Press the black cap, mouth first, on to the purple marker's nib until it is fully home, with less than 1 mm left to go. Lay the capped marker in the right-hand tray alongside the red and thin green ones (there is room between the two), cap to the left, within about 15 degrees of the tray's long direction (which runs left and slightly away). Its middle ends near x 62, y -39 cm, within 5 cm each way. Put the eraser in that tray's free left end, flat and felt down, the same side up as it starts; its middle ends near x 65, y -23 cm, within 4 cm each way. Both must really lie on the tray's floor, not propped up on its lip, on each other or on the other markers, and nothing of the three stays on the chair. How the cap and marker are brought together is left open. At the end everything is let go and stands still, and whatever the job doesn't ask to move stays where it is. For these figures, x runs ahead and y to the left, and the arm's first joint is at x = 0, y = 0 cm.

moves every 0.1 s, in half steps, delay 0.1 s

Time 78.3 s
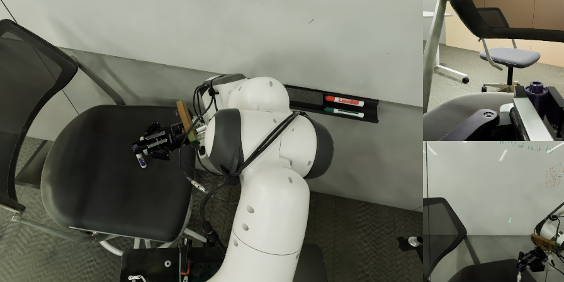C563 R447721359406501467467497594017e530624314

R499510501
R499510501
R499510501
R499510501
R500510500
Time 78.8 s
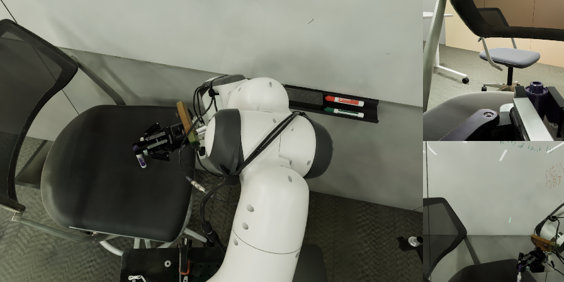C563 R447722359406500467467497594017e530624315

R500512500
R500514500
R499516501
R499518501
R499514501
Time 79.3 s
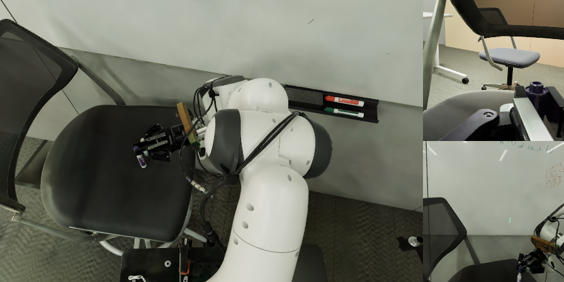C563 R447724359406500467467497594017e530625315

R499512501
R500508503
R501508501
R500506500
R500506500
R500506500
R500506500
R500506500
R500506500
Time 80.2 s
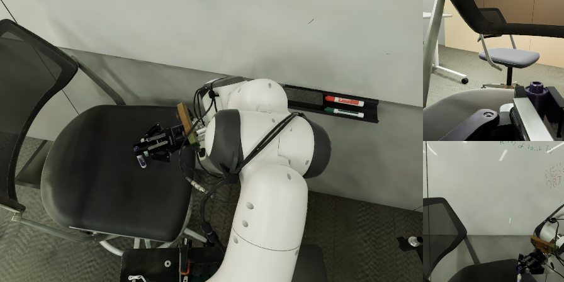C563 R447724359406500467467497594017e530626315

R500504500
hold
hold
hold
hold
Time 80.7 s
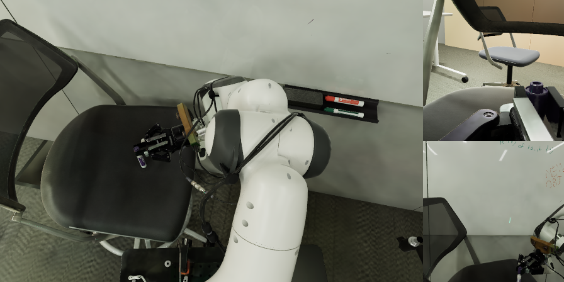C563 R447725359406501467467497594017e530627316

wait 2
R499504499
R500512497
R500518497
R500524497
R500520500
